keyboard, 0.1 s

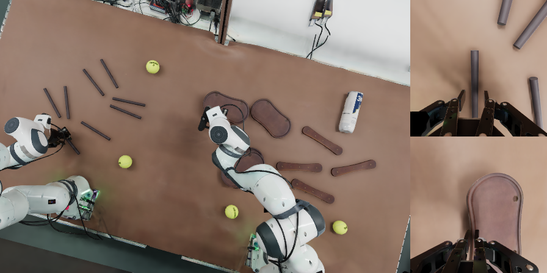R 96 1349 170, 10 95 30, 31 -32 90, 9. L -723 1407 60, 12 98 -13, 76 -1 65, 36. Camera 1436, 1 100 6, 100 -1 0

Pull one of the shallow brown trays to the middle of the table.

R> a20 f7 w4 q1 x9 L> x1
